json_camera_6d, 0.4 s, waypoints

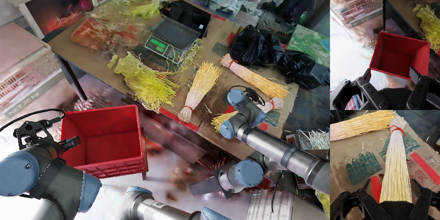R 478 -13 1114, 48 16 86, 47 78 -41, 88. L -364 124 627, -28 1 96, 89 -36 27, 88. Camera 1060, 9 -46 -88
{"right": {"position": [0.478, -0.013, 1.114], "rotation": [0.740, -0.600, -0.303, 0.469, 0.784, -0.407], "gripper": 0.088}, "left": {"position": [-0.364, 0.124, 0.627], "rotation": [-0.346, -0.934, -0.091, 0.894, -0.358, 0.269], "gripper": 0.088}}

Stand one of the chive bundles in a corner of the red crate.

{"right": {"position": [0.511, 0.013, 1.138], "rotation": [0.752, -0.522, -0.403, 0.370, 0.840, -0.396], "gripper": 0.088}, "left": {"position": [-0.364, 0.124, 0.627], "rotation": [-0.346, -0.934, -0.091, 0.894, -0.358, 0.269], "gripper": 0.088}}
